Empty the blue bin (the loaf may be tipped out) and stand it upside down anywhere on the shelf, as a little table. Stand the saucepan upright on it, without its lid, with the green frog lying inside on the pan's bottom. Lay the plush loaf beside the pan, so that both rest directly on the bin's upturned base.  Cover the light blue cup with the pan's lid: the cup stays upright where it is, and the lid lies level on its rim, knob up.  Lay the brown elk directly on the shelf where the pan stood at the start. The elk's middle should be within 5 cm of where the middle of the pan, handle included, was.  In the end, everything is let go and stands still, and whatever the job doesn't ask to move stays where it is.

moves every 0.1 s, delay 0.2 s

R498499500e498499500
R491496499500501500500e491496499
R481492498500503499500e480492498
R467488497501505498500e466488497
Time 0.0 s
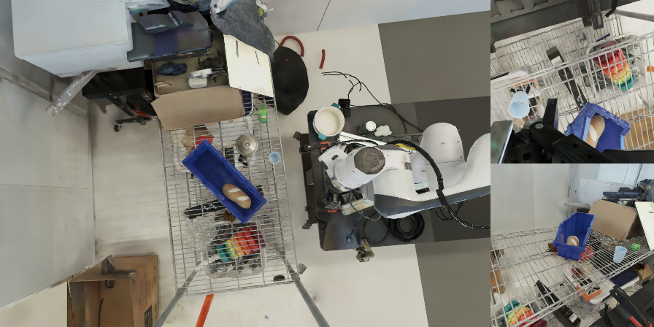C584 R567794257492598483486482403088e688700279

R452484496501507498500e449484496
R439484496502509496500e434482494
R427486496502510495500e419482493
R416491496503512494500e407486492
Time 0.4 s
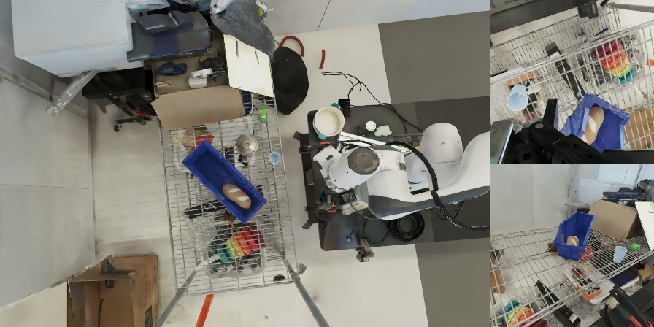C584 R560790256491598483481482403088e682698279

R408497496503513494500e397492491
R401505497504514493500e389500490
R397513497504514493500e385510489
R395522497505515493500e383521489
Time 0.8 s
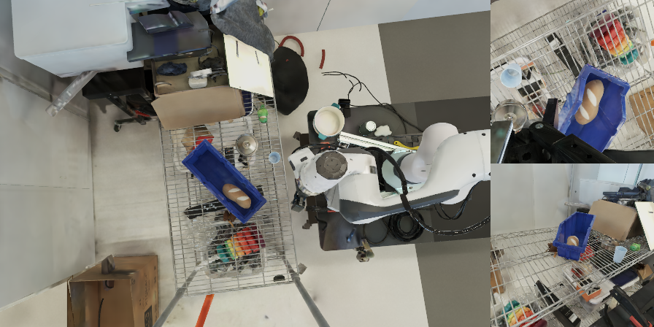C584 R539787254491599485470483406088e661695277

R396531498505515492500e384532488
R399540498505516492500e387543488
R403547499505516493500e393553488
R409553500506516494500e401561488
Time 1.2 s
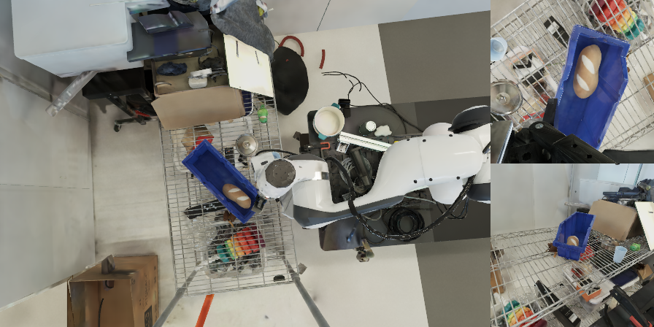C584 R511793253493599489456487411088e632699274

R417556501506515494500e410566488
R427558502506514495500e421570489
R436557503506513496500e431571490
R445554504506512496500e442569491
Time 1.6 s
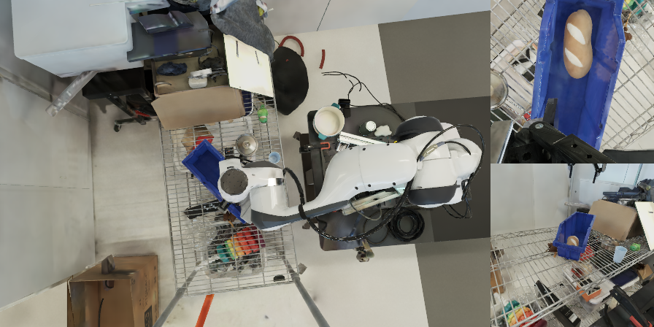C584 R487810252497600493442492419088e606713271

R454548504505511497500e453564492
R462540504505509498500e462557493
R471530504505507498500e472547494
R480518503504505498500e481535495
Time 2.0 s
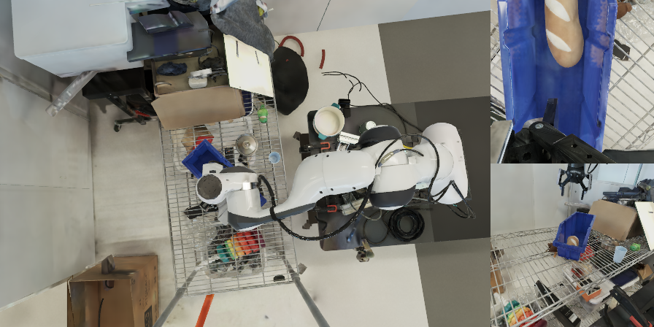C584 R473827252499600496433496426088e590729269

R487506503504504499500e488523496
R492499503503502499500
R495495504503502499500
R498495504503501499500
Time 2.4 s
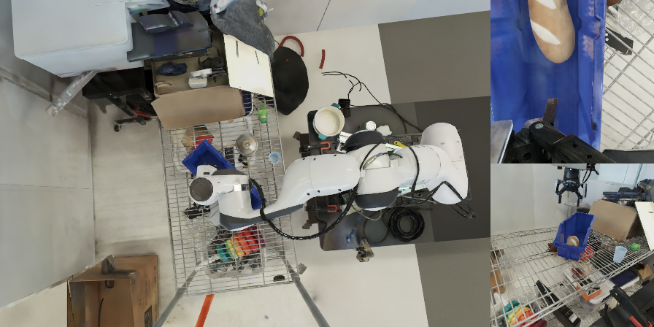C584 R468835252499600498430498429088e585738268

R499496504503501499500
R500497504503501498500
R499498503
R498499502
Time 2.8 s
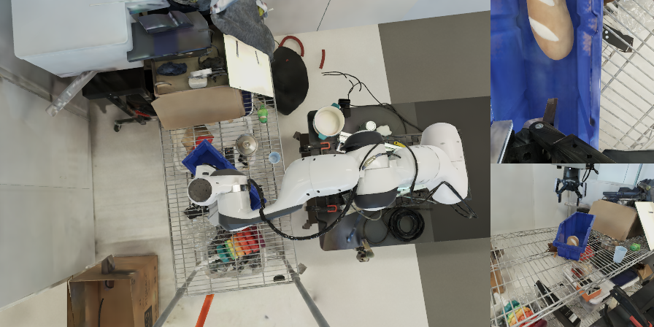C584 R467834253499600499430499429088e584739268

R498500501
hold
hold
hold
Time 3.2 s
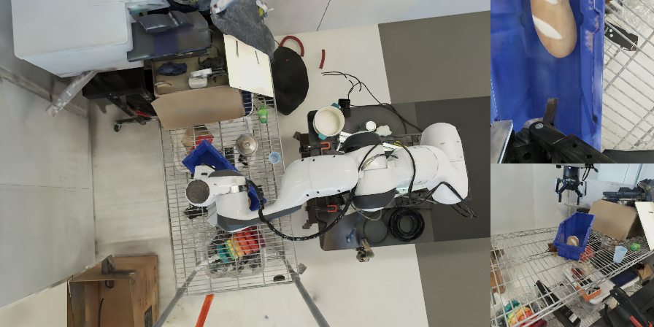C584 R467834253501600500429501429088e584741268

hold
hold
R502515501500499500465
R503530501500499500465
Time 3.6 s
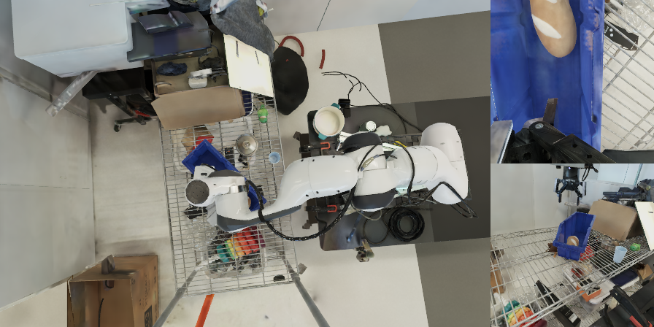C584 R467834253501600500429501430088e583741268

R504535501500499500468
R502542501499498501479
R500545501499498502489
R499545501499498503500
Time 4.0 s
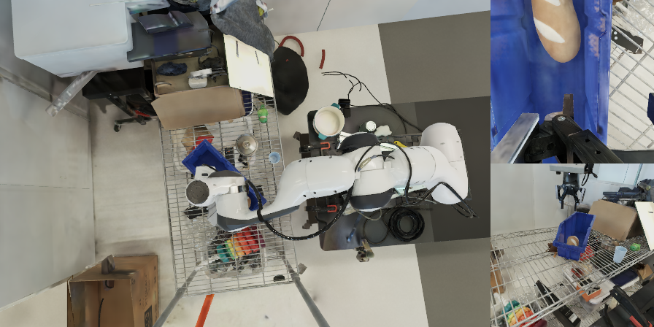C584 R468840253503600501429502429059e582743268

R499545501499498503500
R498531501499498503460
R498518501499498503460
R497506500499498503460
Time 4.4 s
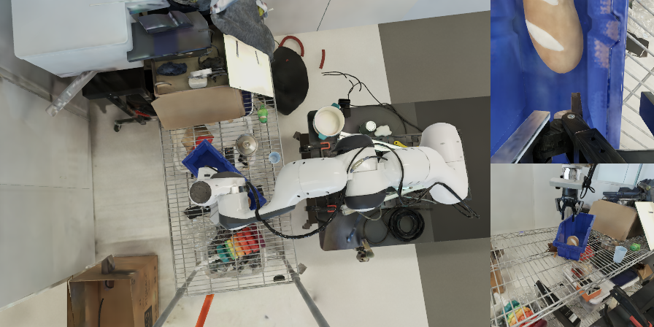C584 R469853253503600501429503429051e581748267

R497499500499498503461
R497498500499498503471
R498498500499498503481
R500482502499499502485
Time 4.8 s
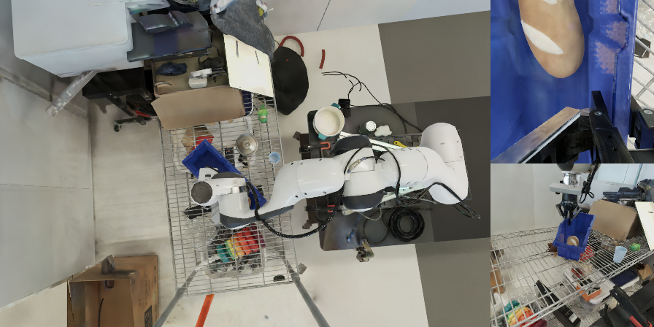C584 R469857254502600501429502429017e580750267

R503465503499499502485
R509450500497497502485
R515439496495494503490
R526442485490489505490
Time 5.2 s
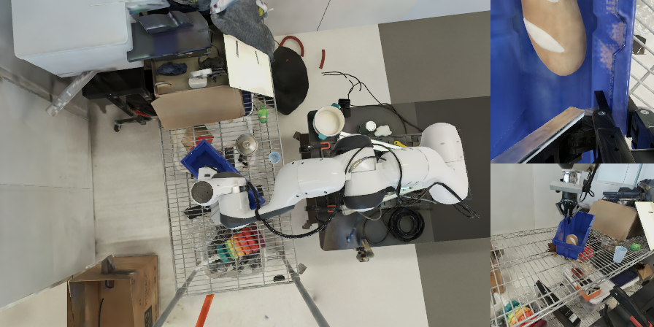C584 R467853254500600501430500428015e581748268

R535449475486485507490
R542463467483483508490
R546472465482482508490
R547478466482481508490
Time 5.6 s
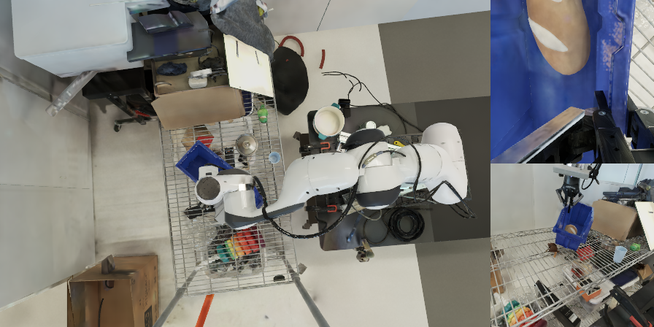C584 R469839250493599493439490421014e586736270

R545480467481481508490
R542481470481481508490
R539481471481481508490
R536481472481481507490
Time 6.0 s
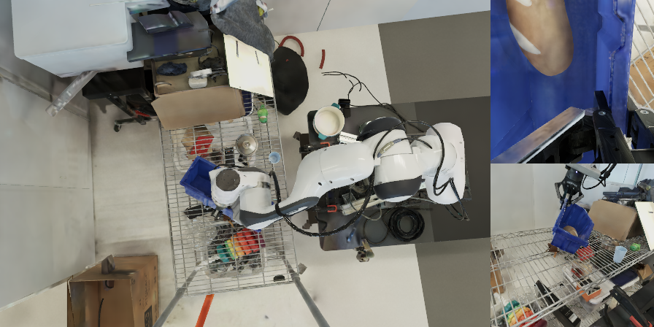C584 R479835239488596473457471415014e594724275

R533482472480482507490
R530483472480482506490
R527484473479482505490
R525485472479482504490
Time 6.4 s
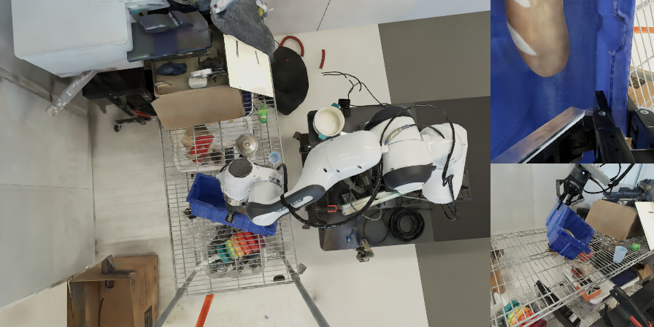C584 R488833231490588454477452415014e597720282

R523487470478481502490
R520489469477481500490
R517490468476481499490
R512491467475481498490
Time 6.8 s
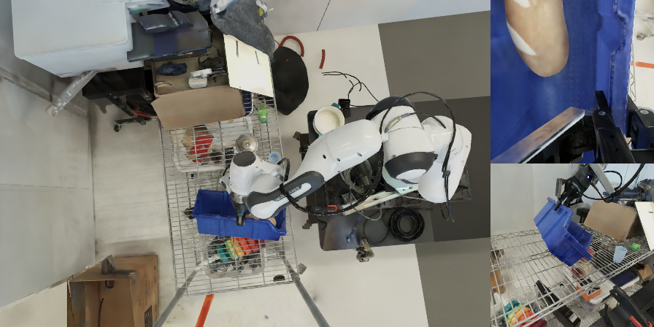C584 R496833224497578438494438422014e598721288

R507491467474481498490
R504494466473481496490
R501497466473481495490
R499502466473482493490
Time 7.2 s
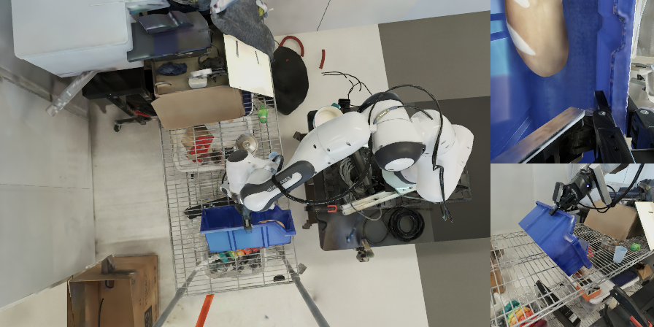C584 R504835217513566426508425434014e593728293

R497507467475481492490
R496511469477483492490
R494511472480485493490
R493509477483487494490
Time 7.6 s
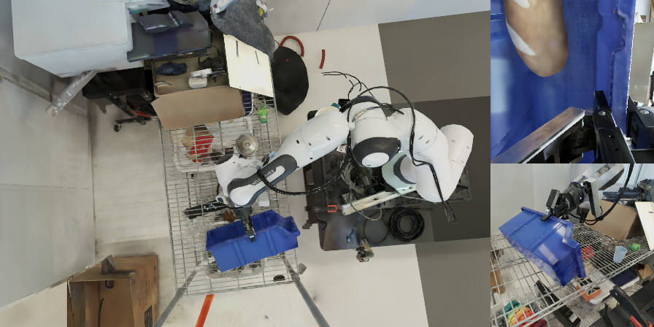C584 R508839208531548418513412454014e585744296

R491503484486490495490
R490500490489494496490
R490497495492496498490
R492496498493497498490
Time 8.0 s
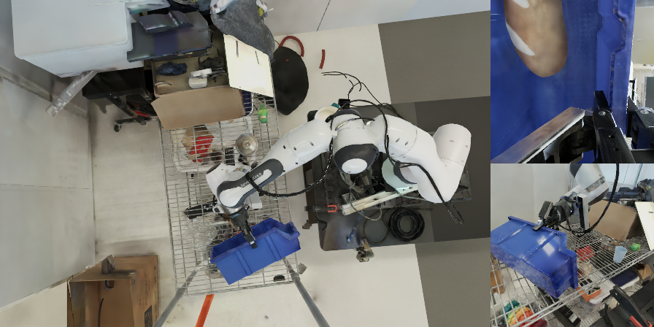C584 R509846201544535417512407467014e578761292

R494494499494497498490
R495494498495497498490
R496496498495497498490
R497498497496497498490
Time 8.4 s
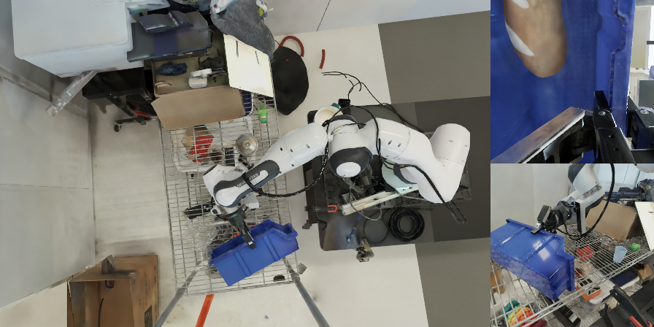C584 R508849201546532417512405470014e577769290

R498497498496498498490
R498496498497499498490
R498495499
R499495499
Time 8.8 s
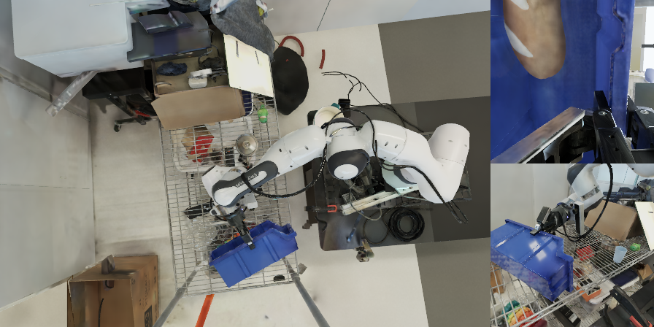C584 R507850200547530417512405473014e576772288

R499495499
R499495499
R499495499
R499495499
R499495500
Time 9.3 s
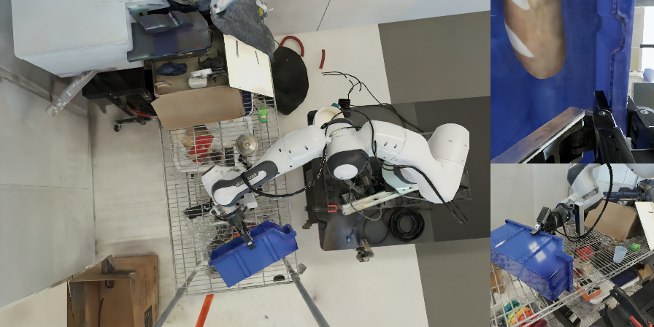C584 R507850200547529417512404473014e576773288

R499494500
R499494500
R500495500
R500497500
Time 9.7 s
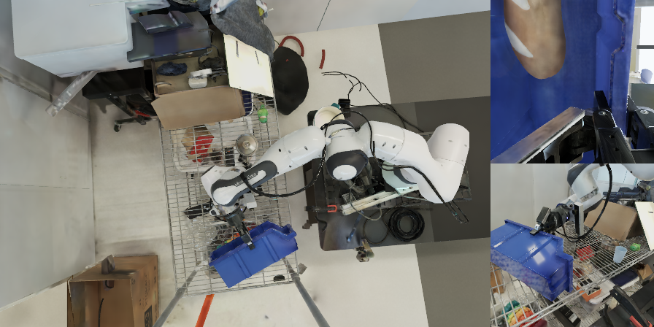C584 R507849200548528417511404474014e576774288

hold
hold
hold
R501499501500499500530
R501499501500499500530
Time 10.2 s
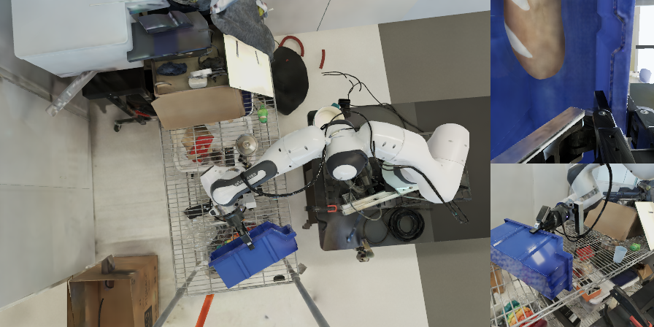C584 R507849200548527417511404475014e576774288

R498494515505500503529
R495492529509500506520
R494490542513500508510
R501482543519500510540
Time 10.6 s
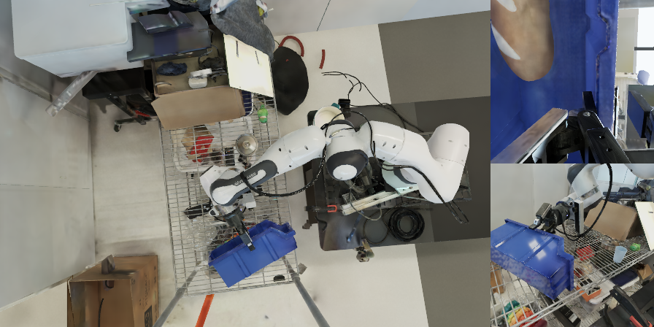C584 R506847201549528417512404475038e576773288

R510477539524500512540
R520475529528500514540
R528476523531499516535
R536485519533499516525
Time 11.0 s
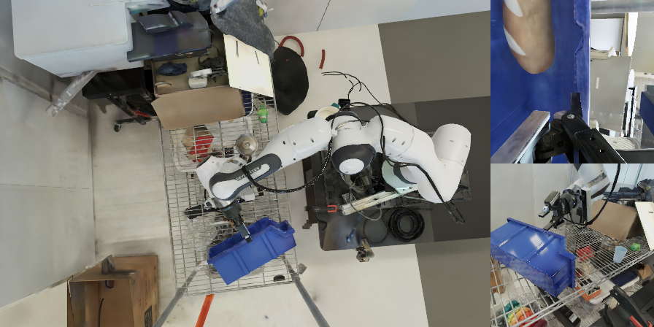C584 R503839210546541421519409463058e579761292

R541493519533500517516
R544504518533501517506
R546512517532501517500
R548517515532501517500
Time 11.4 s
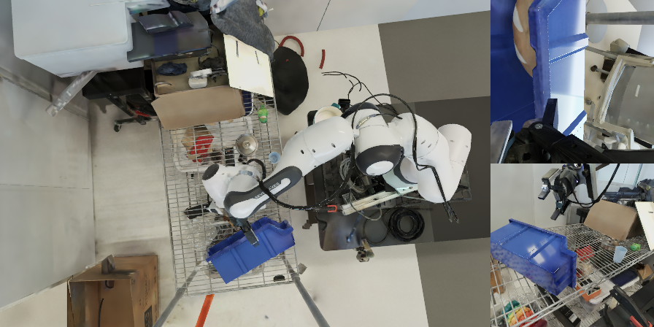C584 R509830210539566436532425443088e587737290

R548519513531501518500
R547519512530501518500
R546517512530500519500
R544515513529500519500
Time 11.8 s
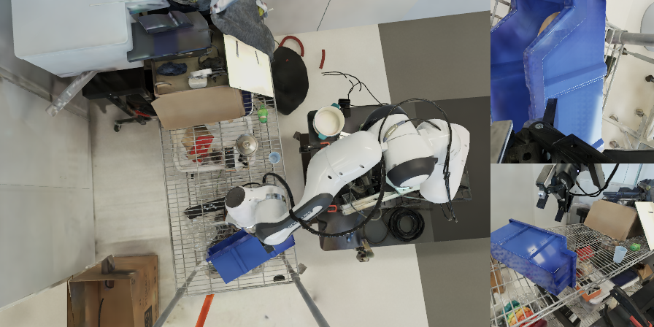C584 R521832208530585457541448425088e598720281

R542513512528500519500
R538510511526500518500
R533508511522500517500
R526506511518500515500
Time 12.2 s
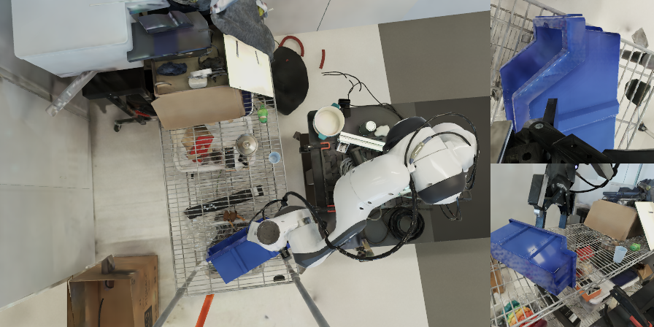C584 R534837207517597483548477415088e609710271

R516504512512500512500
R512503512509500510500
R509503511507500509500
R508504510507500508500
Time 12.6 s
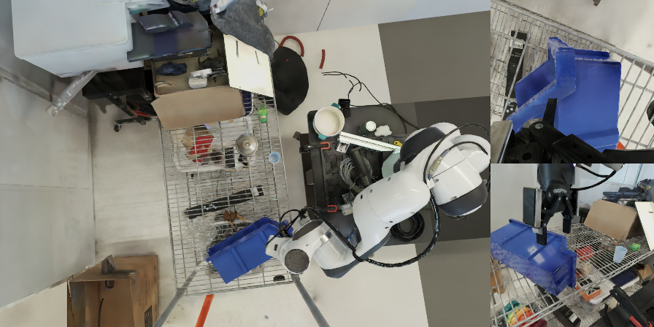C584 R543839206506600502550499413088e616706265

R509504507506500507500
R509503506506499507500
R509503506505499507500
R509502506506499506500
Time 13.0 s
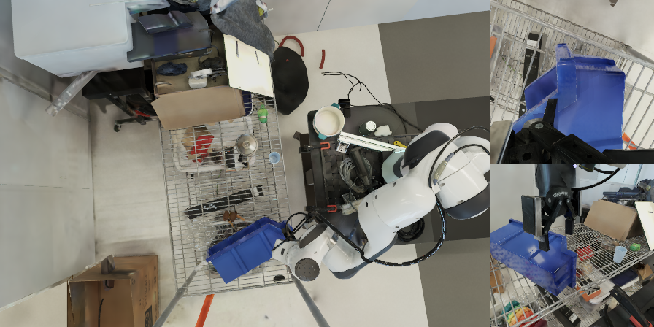C584 R545840206501600510549508413088e618705263

R508501507504499505500
R506501508503499504500
R503500510502499503500
R502500510501499502500
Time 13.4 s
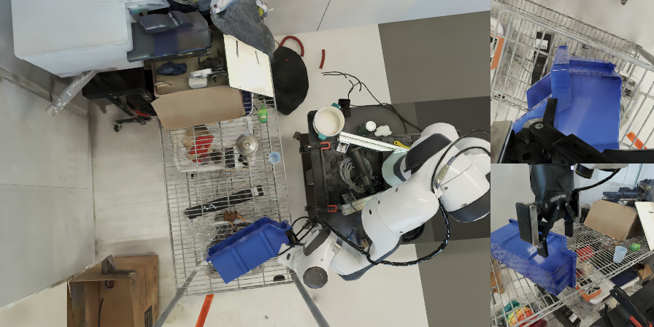C584 R547840205497599514548514414088e619705262

R502500510
R502500509
R502500508
R501499504
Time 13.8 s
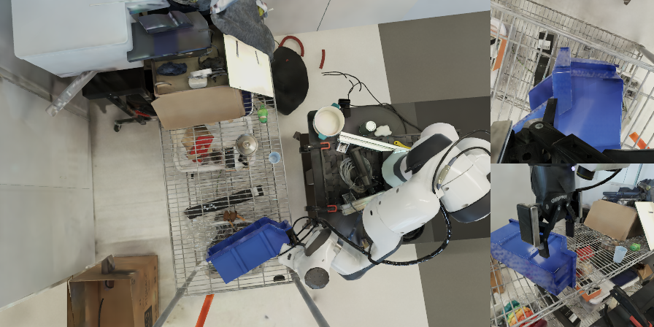C584 R548840206497599515548515414088e620704262

hold
hold
R499501498
R499501499
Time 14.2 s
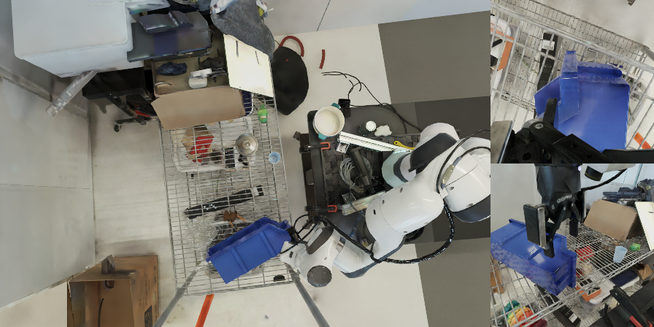C584 R548840208495599516548516414088e622704262

R499501499
hold
hold
hold
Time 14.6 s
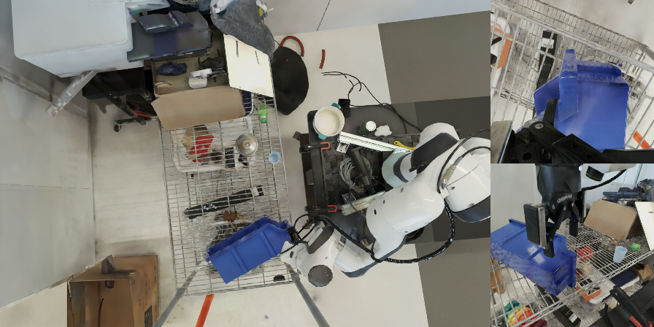C584 R548840208495599516549516414088e622703262

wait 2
R496508503
R492515508500499500500
R489521512
R488526514
R491532511
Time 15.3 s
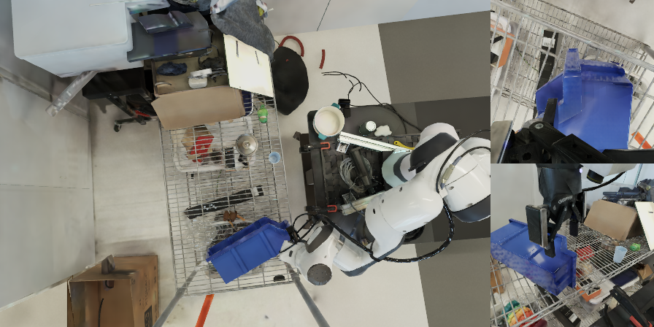C584 R547841209494599516549516415088e621704262

R494537508
R499532501
R502526495
R505518489
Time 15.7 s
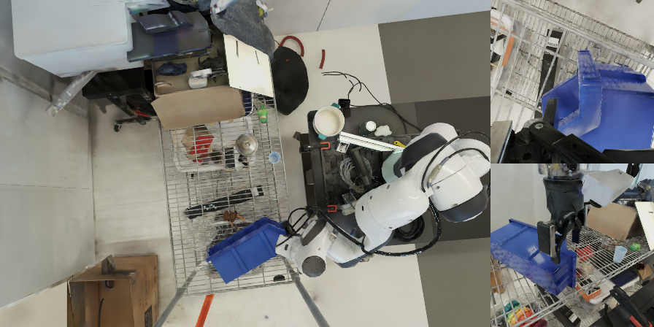C584 R545849213494599516551516415088e616707262

R506511484
R504508486
R501508490
R497512496
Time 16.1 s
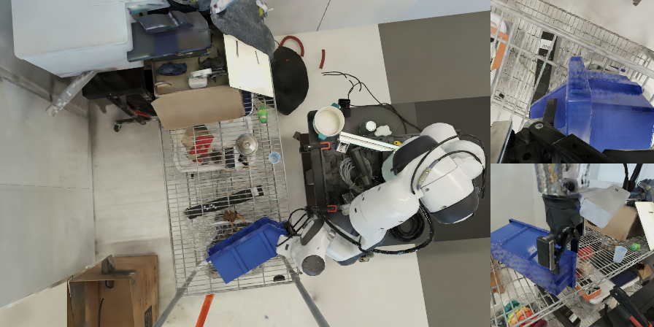C584 R547854211495599515552516416088e613709261

R495515499
R494517500
R495515499
R494513498
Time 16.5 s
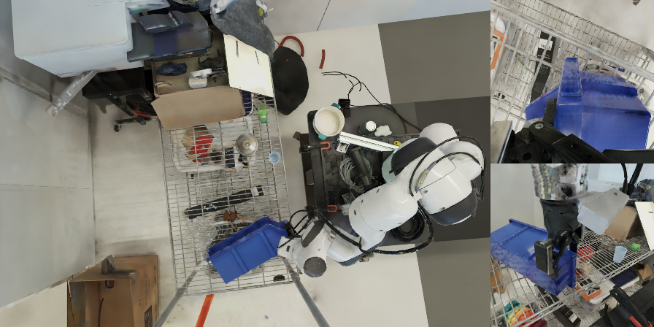C584 R547856211495599515552516416088e612710260

R494511498
R493511499
R493512500
R493511499
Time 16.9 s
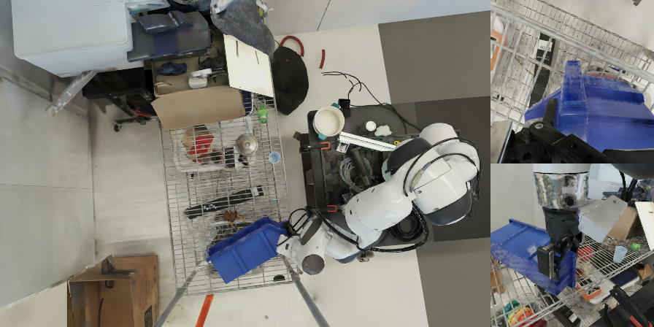C584 R547859212495599515552516416088e610711260

R494509498
R495507496
R495505496
R496504496
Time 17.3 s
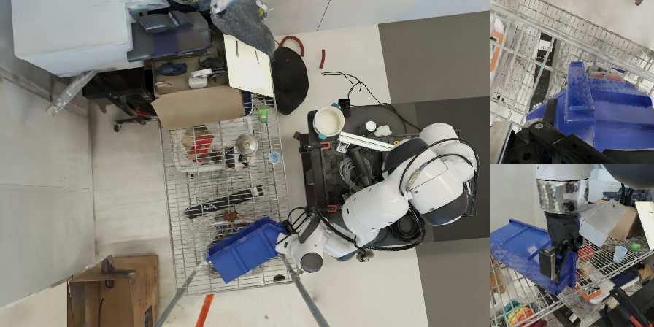C584 R546861213495599515552516416088e609712260

R496503496
R498503498
R499502499
hold
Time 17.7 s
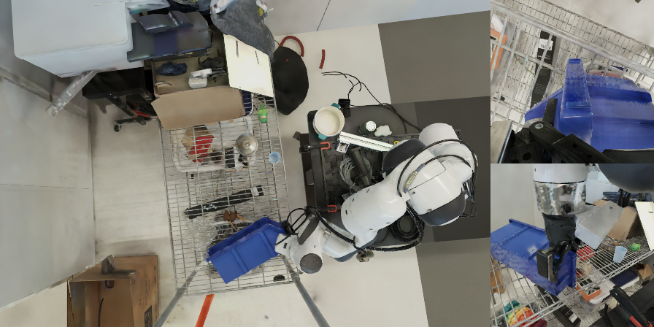C584 R545862212494599515550516415088e608713259

hold
hold
R500498501
R500498501
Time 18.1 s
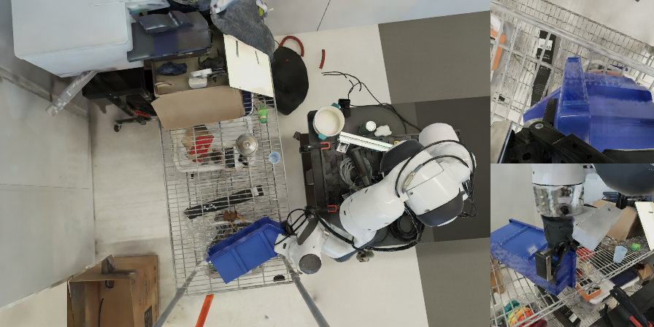C584 R545862212494599515550516415088e607714259

R501498501
R501499502
R501499502
R501499502
R501499502500500500460
R501498502500500500460
R501492502500500500460
R502486502500499499460
R503484504494499497460
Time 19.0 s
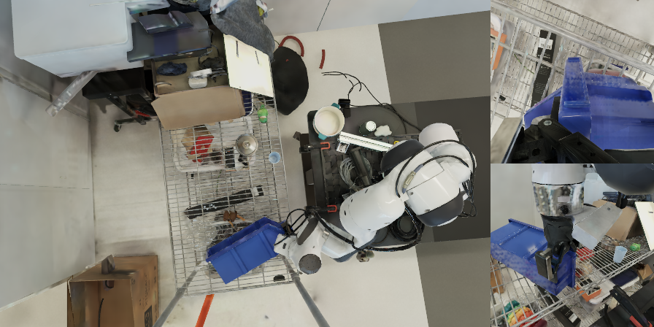C584 R545862212494599515549516415079e607713259

R504481507489500495460
R505478509483500493490
R506478511479500492490
R507477513476499491490
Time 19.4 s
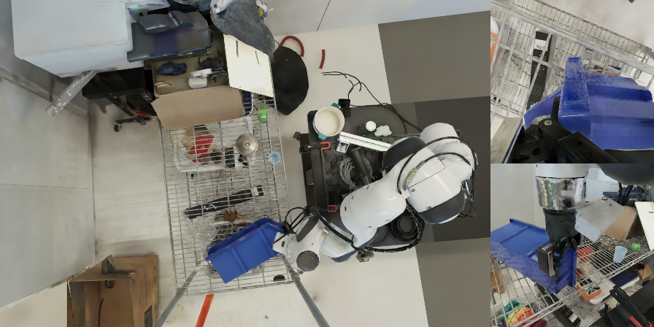C584 R545860212498599511550511414079e608712262

R507475513475499490490
R505476513476499490490
R503478512478499491490
R500480511480499491490
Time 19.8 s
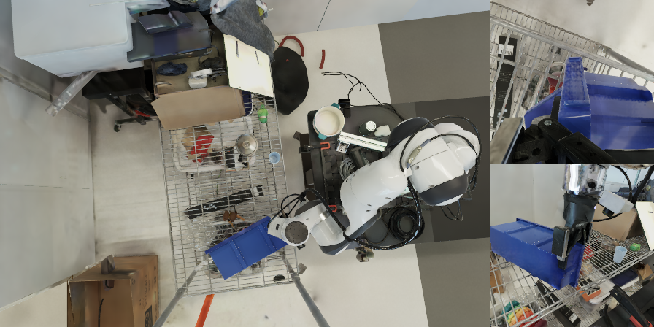C584 R546855216509599489549486414079e609710273

R498481508481499492490
R496483504482499492490
R493483501482499492490
R491483498482500492490
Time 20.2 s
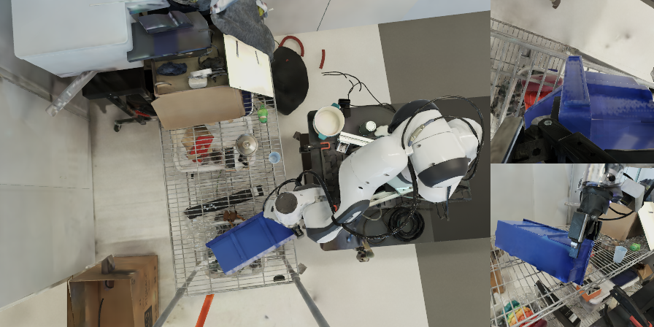C584 R547851222518594472546467418079e610709283

R490484496482500493490
R490484493482500493490
R491484491482500493490
R496484474480502493490
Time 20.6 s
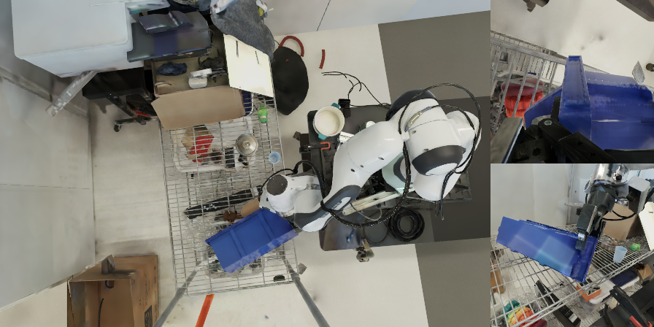C584 R546848225526588461543453423079e609711290

R501484459478504492490
R502485459481503494490
R503487457482503494490
R502487460483504495490
